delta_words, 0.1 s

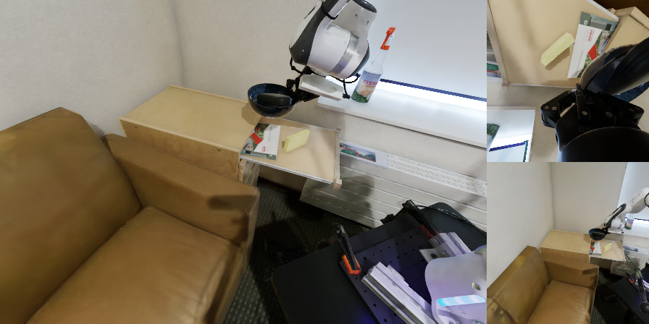R 210 353 708, -21 91 35, -97 -24 5, 9. Camera 484, 4 69 72, 100 -6 0

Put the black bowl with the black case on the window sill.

R right 41 up 14 near 26 cw 2 close 8
